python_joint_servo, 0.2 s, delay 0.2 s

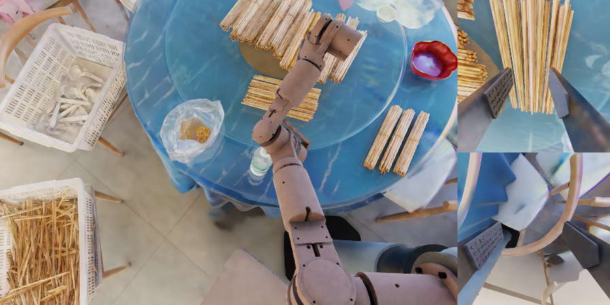R joints -53 64 90 -104 30 138 10, 430 -430 136, 3 -2 -100, -5 -100 2, 82. L joints -147 -85 134 -62 -38 100 69, 595 328 121, 6 -1 -100, -97 25 -6, 46. Camera 102 525 982, 28 3 -96, 3 -100 -2
right.servo_j([-0.917, 1.118, 1.577, -1.812, 0.521, 2.415, 0.173])
right.gripper.move(0.082)
left.servo_j([-2.563, -1.475, 2.344, -1.074, -0.672, 1.752, 1.202])
left.gripper.move(0.046)

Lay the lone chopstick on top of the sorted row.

left.servo_j([-2.620, -1.485, 2.306, -1.094, -0.673, 1.833, 1.198])
left.gripper.move(0.070)
